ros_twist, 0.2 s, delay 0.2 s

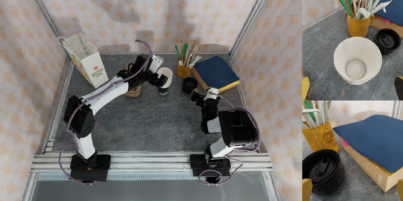R 363 -310 103, 96 -12 -24, -16 -98 -14, 93. L 406 -43 224, 60 -52 -61, -65 -76 0, 93. Camera -176 -15 970, 49 1 -87, 0 -100 -1

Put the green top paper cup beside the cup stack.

right_twist: {linear: {x: 0.000, y: 0.000, z: 0.000}, angular: {x: 0.00, y: 0.00, z: 0.00}}
right_gripper: {position: 0.093}
left_twist: {linear: {x: -0.001, y: 0.002, z: 0.001}, angular: {x: 0.00, y: 0.00, z: 0.00}}
left_gripper: {position: 0.093}
